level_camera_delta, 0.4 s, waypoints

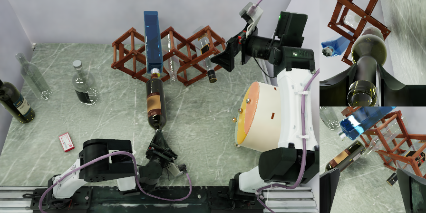R 212 574 549, -75 32 58, 62 3 79, 86. L 28 878 398, 40 9 91, -24 97 1, 28. Camera 949, 3 86 51, 100 -3 0

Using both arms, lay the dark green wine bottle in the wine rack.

R500500500500500500501 L495477523496499499472
